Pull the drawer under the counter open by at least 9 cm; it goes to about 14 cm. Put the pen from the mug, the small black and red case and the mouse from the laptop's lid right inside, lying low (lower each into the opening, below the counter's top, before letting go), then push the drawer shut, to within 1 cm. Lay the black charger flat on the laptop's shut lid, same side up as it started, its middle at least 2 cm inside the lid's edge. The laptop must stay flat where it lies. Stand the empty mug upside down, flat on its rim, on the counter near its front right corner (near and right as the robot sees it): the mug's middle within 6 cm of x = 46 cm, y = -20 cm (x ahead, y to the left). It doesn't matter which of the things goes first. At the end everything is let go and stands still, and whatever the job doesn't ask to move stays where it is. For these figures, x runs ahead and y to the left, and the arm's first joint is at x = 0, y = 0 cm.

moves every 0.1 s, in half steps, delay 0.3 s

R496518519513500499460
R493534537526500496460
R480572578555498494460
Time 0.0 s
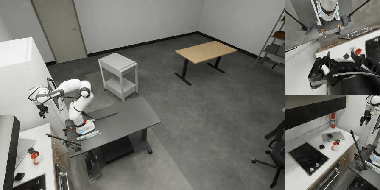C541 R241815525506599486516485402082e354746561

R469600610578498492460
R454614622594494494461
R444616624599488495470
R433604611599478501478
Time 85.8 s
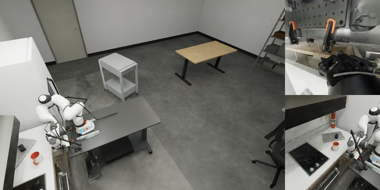C541 R268912488484593533543536417000e234791561

R429502465478496545500
R431508466480496544500
R433514470480496544500
R435518471482496543500
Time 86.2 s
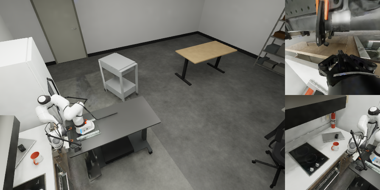C541 R260913483469592524536535414000e233790558

R447510478487498533500
R449508479489498528500
R453506477490498525500
R454506479490498525500
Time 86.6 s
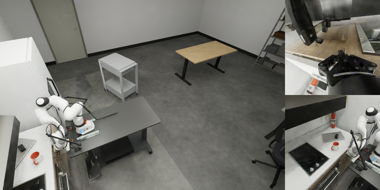C541 R252917478449585514529533410000e233790550

R459504483491498521500
R464500484493498515500
R466498485495498510500
R469496486497498508500
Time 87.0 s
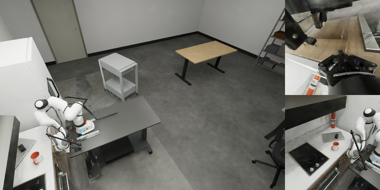C541 R247920476440579511525531409000e232791544

R469496486497498508500
R469496486498498505500
R474496488
R477496490
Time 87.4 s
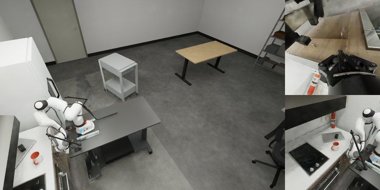C541 R245921475436577509524530408000e232792542

R481496490
R484496491
R486496492
R486496492
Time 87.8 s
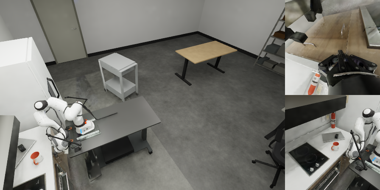C541 R243921474435576509523530408000e232792542

R487496494
R489496493
R492496497
R494496496
